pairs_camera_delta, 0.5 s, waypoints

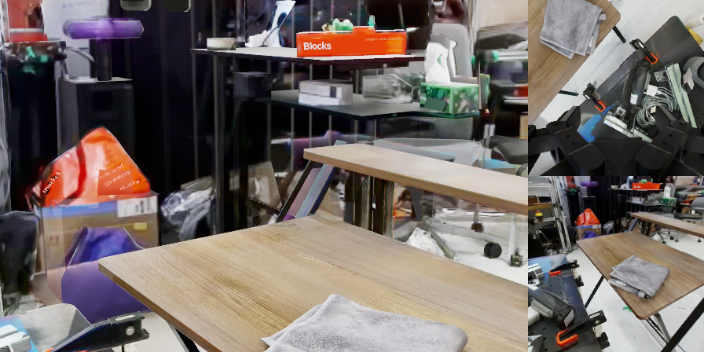R -84 -137 557, -2 97 22, -21 21 -95, 85. Camera 362, 0 -98 -22

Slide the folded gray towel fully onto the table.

position x=+121 y=+92 z=+76 rotation rx=+0.1 ry=-8.2 rz=-2.1
